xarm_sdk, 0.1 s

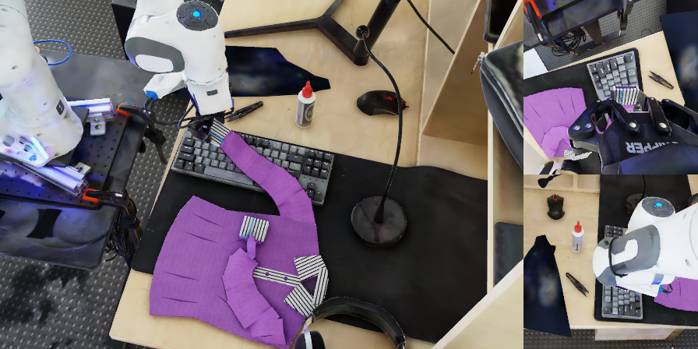R 386 28 103, 0 4 -100, 34 94 4, 53. Camera 608 -701 1120, -8 52 -85, 99 16 1
arm.set_servo_cartesian([386.4, 27.6, 103.4, 177.7, -0.6, 160.0])
arm.set_gripper_position(511)

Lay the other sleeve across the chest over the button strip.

arm.set_servo_cartesian([398.0, -35.8, 164.5, 179.1, -0.4, 167.9])
arm.set_gripper_position(382)
